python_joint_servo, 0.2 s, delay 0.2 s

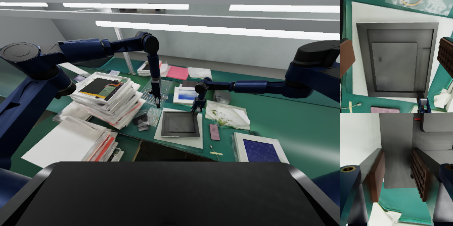R joints -11 70 -59 -86 -66 52, 551 -221 46, 1 2 -100, 3 100 2, 25. L joints -15 77 -53 70 -87 35, 468 72 268, 0 -1 -100, 100 -2 0, 74. Torso joints 45. Base. Camera 21 -1 721, 63 1 -78, 0 -100 -1
right.servo_j([-0.191, 1.228, -1.023, -1.495, -1.155, 0.914])
right.gripper.move(0.025)
left.servo_j([-0.261, 1.341, -0.920, 1.225, -1.515, 0.618])
left.gripper.move(0.074)
torso.move(0.045)
base.move(0.000, 0.000, 0.000)

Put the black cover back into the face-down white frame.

right.servo_j([-0.195, 1.237, -1.009, -1.495, -1.153, 0.905])
right.gripper.move(0.000)
left.gripper.move(0.075)
